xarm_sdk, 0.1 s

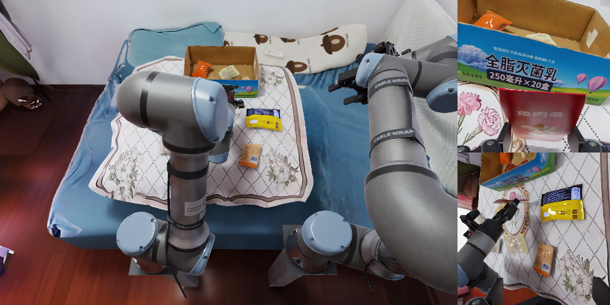R 388 -331 329, 23 65 -72, 1 -75 -67, 88. L 577 13 96, 79 -5 -61, 7 -98 17, 60. Camera -192 -9 931, 53 2 -85, 0 -100 -2
right.set_servo_cartesian([387.6, -330.6, 329.1, -137.4, -10.1, -8.5])
right.set_gripper_position(850)
left.set_servo_cartesian([577.0, 12.7, 96.2, 164.1, -50.9, 16.7])
left.set_gripper_position(580)

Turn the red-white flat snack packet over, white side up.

right.set_servo_cartesian([387.4, -330.6, 329.0, -137.4, -10.1, -8.5])
right.set_gripper_position(847)
left.set_servo_cartesian([580.6, 4.3, 86.3, 180.1, -65.5, 0.2])
left.set_gripper_position(579)
